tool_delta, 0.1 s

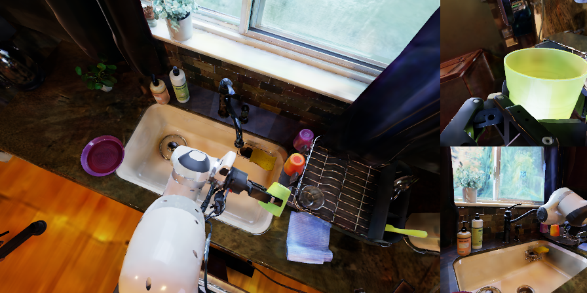R 184 675 63, 91 9 -40, 6 94 34, 69. Camera 912, 1 94 33, 100 -1 0

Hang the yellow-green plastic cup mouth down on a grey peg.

R488503508503498525460
